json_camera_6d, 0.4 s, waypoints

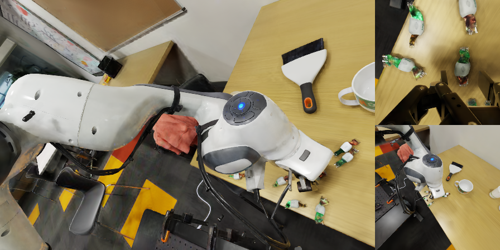R 319 126 535, 67 46 58, 9 -83 55, 45. Camera 631, -67 -44 -59
{"arm": {"position": [0.319, 0.126, 0.535], "rotation": [-0.734, 0.317, 0.600, 0.090, -0.831, 0.549], "gripper": 0.045}}

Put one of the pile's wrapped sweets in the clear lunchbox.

{"arm": {"position": [0.343, 0.136, 0.556], "rotation": [-0.737, 0.334, 0.588, 0.062, -0.832, 0.551], "gripper": 0.046}}
